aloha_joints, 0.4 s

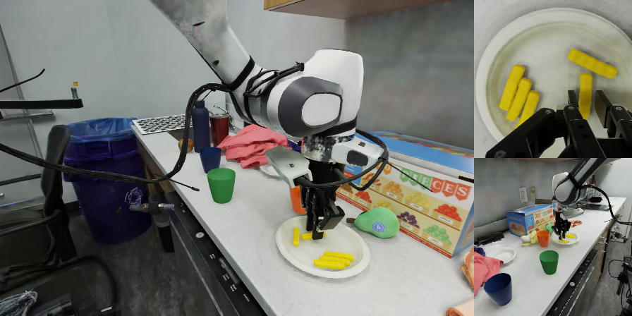R joints -7 20 -7 -116 3 136 17, 579 -144 25, -1 0 -100, 54 84 0, 25. Camera 178 -342 357, 63 69 -37, 73 -68 -1
[-0.126, 0.352, -0.124, -2.027, 0.051, 2.366, 0.290, 0.28]

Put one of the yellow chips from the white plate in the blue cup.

[-0.128, 0.365, -0.120, -2.038, 0.059, 2.400, 0.277, 0.28]
